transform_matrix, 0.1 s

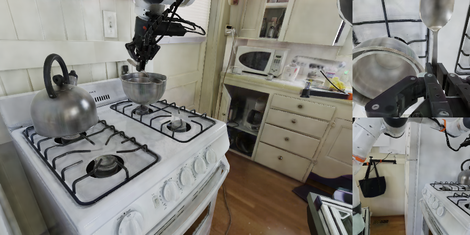R 771 -194 210, 28 -10 -95, 36 93 0, 11. Camera 400 379 330, 33 -84 -42, -92 -38 4
matrix: -0.890 0.360 0.280 0.771 0.345 0.933 -0.105 -0.194 -0.299 0.003 -0.954 0.210; gripper: 0.011

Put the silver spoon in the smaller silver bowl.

matrix: -0.855 0.344 0.388 0.797 0.309 0.939 -0.151 -0.227 -0.417 -0.009 -0.909 0.228; gripper: 0.000
